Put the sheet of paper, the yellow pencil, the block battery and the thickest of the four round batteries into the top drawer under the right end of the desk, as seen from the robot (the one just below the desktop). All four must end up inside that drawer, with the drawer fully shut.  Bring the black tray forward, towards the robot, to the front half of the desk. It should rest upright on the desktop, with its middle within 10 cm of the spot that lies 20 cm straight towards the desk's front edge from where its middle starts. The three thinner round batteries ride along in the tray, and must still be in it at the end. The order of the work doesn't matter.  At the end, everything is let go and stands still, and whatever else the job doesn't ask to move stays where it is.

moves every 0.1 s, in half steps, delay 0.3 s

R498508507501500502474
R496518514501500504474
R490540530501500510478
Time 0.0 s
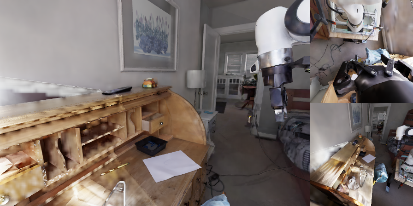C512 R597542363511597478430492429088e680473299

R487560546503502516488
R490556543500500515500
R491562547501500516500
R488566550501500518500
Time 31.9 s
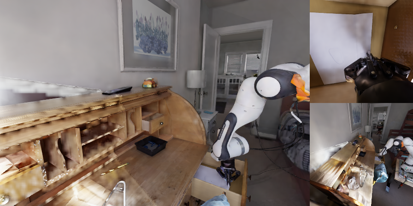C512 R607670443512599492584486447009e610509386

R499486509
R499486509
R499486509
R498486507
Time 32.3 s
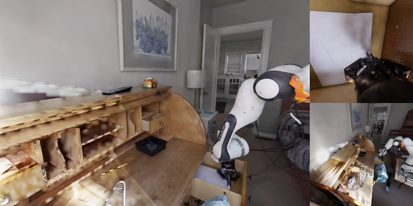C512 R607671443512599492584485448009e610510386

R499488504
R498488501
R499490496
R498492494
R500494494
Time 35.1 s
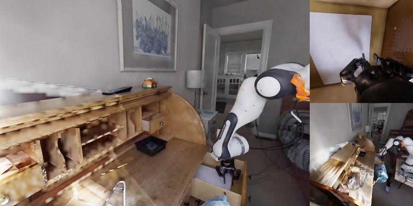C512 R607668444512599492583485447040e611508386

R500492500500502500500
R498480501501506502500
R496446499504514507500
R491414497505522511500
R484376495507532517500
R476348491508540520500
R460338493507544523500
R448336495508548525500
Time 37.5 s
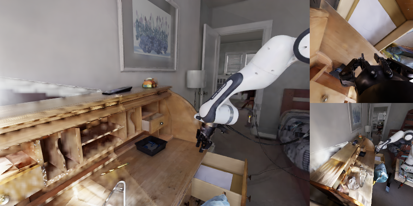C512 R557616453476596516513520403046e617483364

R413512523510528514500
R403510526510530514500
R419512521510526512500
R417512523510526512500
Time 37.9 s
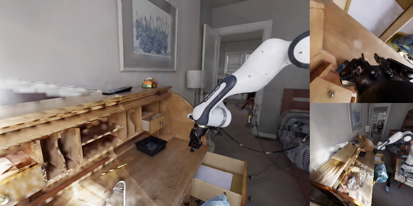C512 R545615455472594522499522402046e612486364

R414510526512528511500
R406508529512532513500
R422510524512526511500
R417510523512526511500
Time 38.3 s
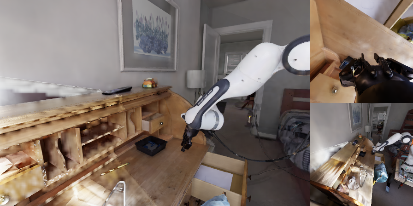C512 R533615456470591527485524404046e606490363

R414510526512528511500
R404508529512530513500
R420508525512524511500
R415510524512524511500
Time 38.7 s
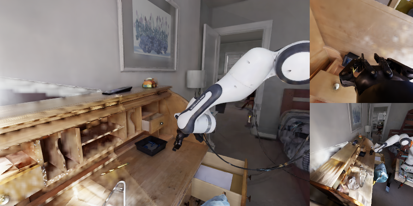C512 R521614457470589533472525407046e599496360

R412510527512526513500
R404508527512528513500
R415510524512524511500
R422512520511522509500
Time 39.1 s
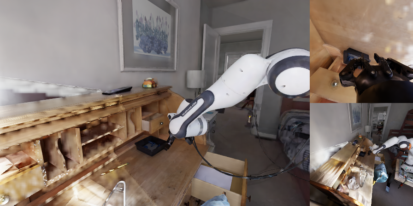C512 R509614459470587540459526413046e591502357

R432512517509518508500
R438510517509516508500
R446508515508514506500
R454508514506512506500
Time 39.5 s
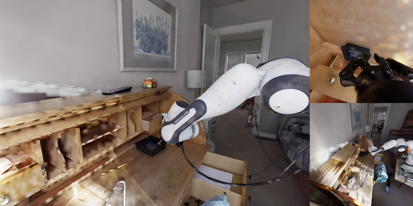C512 R498614461470583546447526419046e585510353

R462510512506508505500
R465510509506508505500
R469510507505506503500
R470508505505506503500
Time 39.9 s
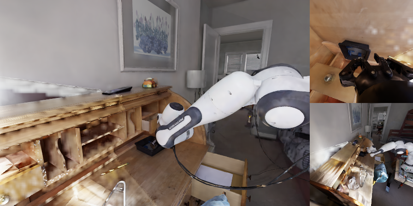C512 R492613462471582550441526423046e581516351

R470508505505506503500
R474508504505504503500
R480510504
R486510502
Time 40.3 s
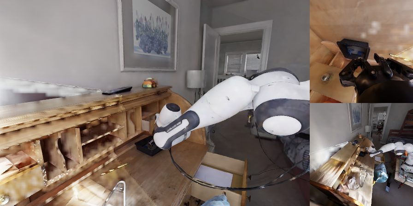C512 R489613463471581552438526426046e580520351

R490510503
R492510500
R494508500
R494508500
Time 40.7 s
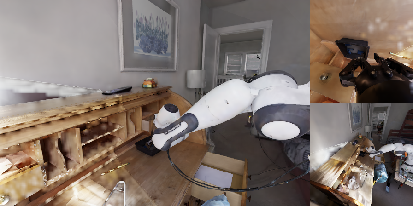C512 R488613463471580553437526427046e579522350

R496506499
R496504499
hold
hold
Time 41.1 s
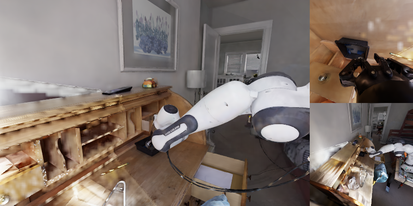C512 R487615463472580553437527427046e579523350

hold
hold
hold
hold
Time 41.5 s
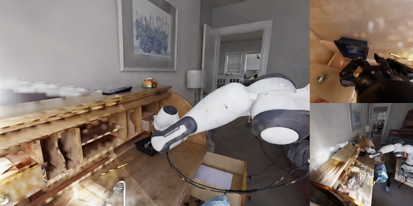C512 R487615463472580554437527427046e578525350

R501502502
R499506504
R495518512
R489530520
R485542527
R482548531
R480548531
R482536522
R482528518
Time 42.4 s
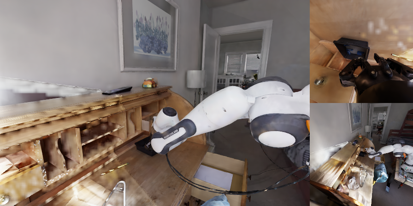C512 R486619466472579554437528427046e578529352

R484524515
R483520514
R486520515
R488522514
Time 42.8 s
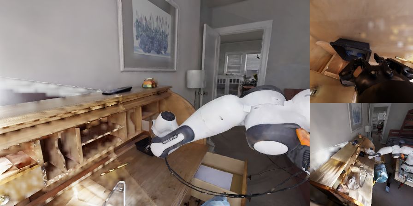C512 R485623469472579555437528427046e578534355

R490522514
R490520514
R493516511
R494510508
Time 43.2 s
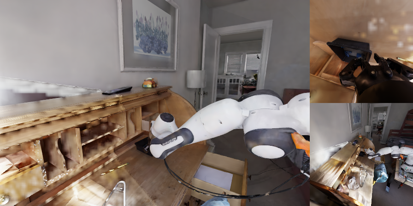C512 R483626470472579554437527427046e578538357

R495506506
R497504505
R497504505
R499502504
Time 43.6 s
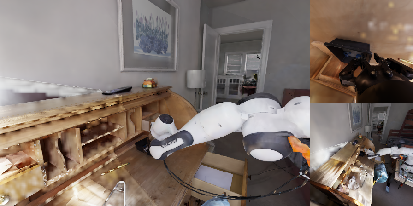C512 R482627471471579555437527427046e578540358

R501502504
hold
hold
hold
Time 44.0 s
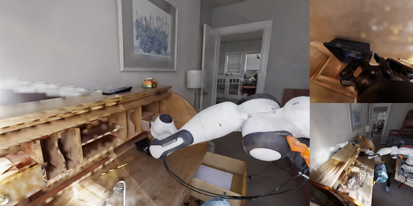C512 R482627472471579554437527427046e579541359

hold
hold
hold
hold
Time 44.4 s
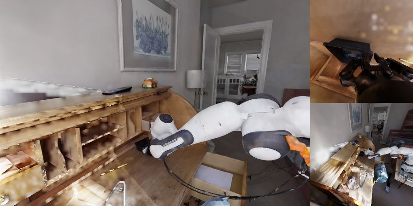C512 R482628472471580553437526427046e579541360

R500500500499500498460
R500500500499500498460
R500498500500500500460
R501498502500500500468
R501498502500500500479
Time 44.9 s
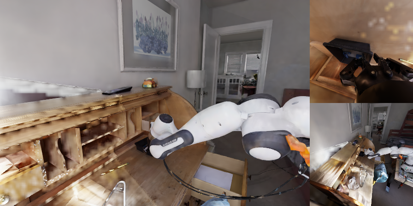C512 R482628471472580553437526427032e579541360

R501498502500500500488
R501498502500500500493
R501498502500498500493
R501498502500498500493
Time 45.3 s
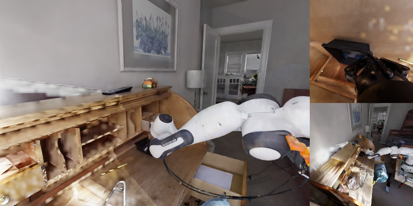C512 R482628471472580553437526427007e579541360

hold
hold
hold
hold
R501494496
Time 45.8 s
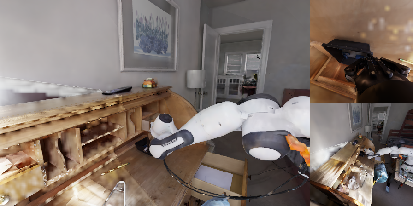C512 R482628472472580553437526427007e579541360

R503488495
R510474491
R517462486
R535450477
R550442466
R571454451
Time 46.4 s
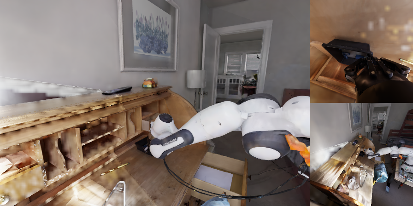C512 R483626472471580553438527426007e579538359

R589468437
R589482437
R598488432
R603490433
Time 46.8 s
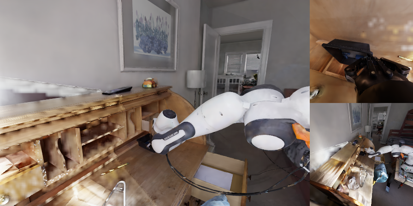C512 R488621470471579554438527426007e580530357

R598488437
R602486435
R605482434
R596482439
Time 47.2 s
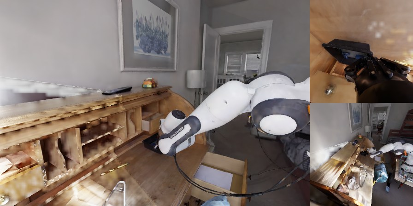C512 R499621464471580553438527426007e582518353

R601482440
R605480441
R599480447
R601480448
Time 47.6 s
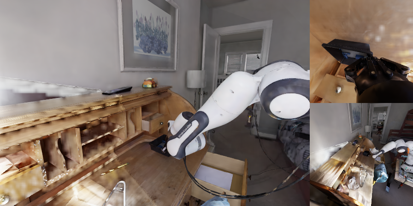C512 R510622458471580553438527426007e585509352

R597480449
R592480451
R574482461
R558490470
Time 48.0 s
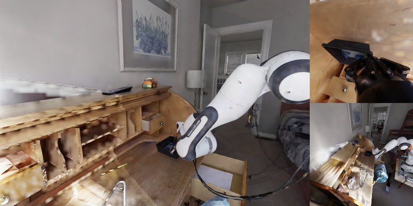C512 R521622452471580552438526426007e591501353

R545500476
R535510483
R528514489
R524514495
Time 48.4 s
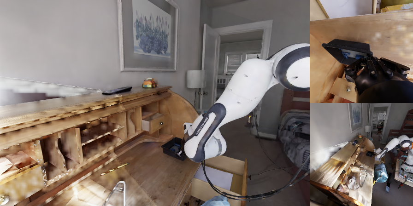C512 R529622447471581552438525426007e595497355

R520508498
R519510500
R518512503506502500493
R518516503506502500493
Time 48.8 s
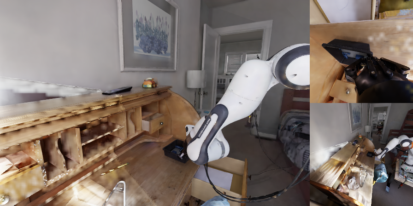C512 R530624446471581551438525425007e595497357

R516518504506502500493
R516514504
R514508504
R512502505
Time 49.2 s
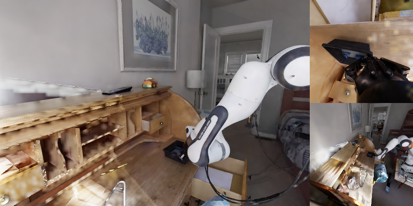C512 R530626446471581551438525425007e595498358

R512500505
R512500505
R511500503
R509500501
